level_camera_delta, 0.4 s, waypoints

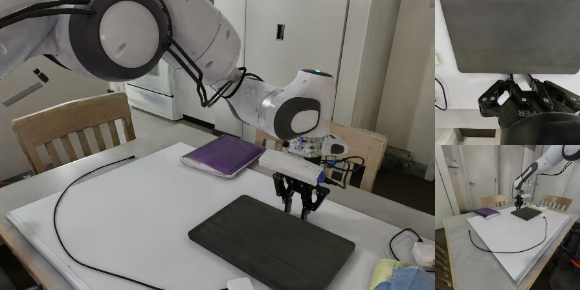R 191 513 714, -4 100 -3, -76 -1 65, 41. Camera 535, 0 42 91, 100 0 0

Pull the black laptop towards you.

R490454483494499504499
